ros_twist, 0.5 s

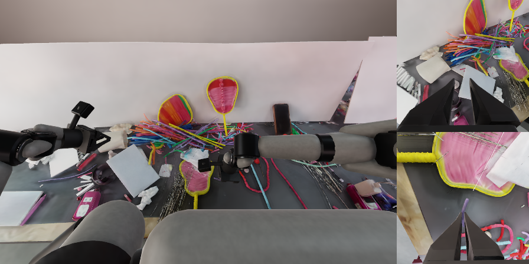R 344 -35 46, 1 11 -99, 100 -2 1, 5. L 420 394 204, 65 -31 -69, -42 -91 1, 30. Base. Camera 66 61 592, 70 0 -71, 0 -100 0

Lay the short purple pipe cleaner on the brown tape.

right_twist: {linear: {x: -0.104, y: -0.021, z: 0.045}, angular: {x: -0.02, y: 0.00, z: 0.27}}
right_gripper: {position: 0.000}
left_twist: {linear: {x: 0.000, y: 0.000, z: 0.000}, angular: {x: 0.00, y: 0.00, z: 0.00}}
left_gripper: {position: 0.030}
cmd_vel: {linear: {x: 0.000, y: 0.000}, angular: {z: 0.000}}
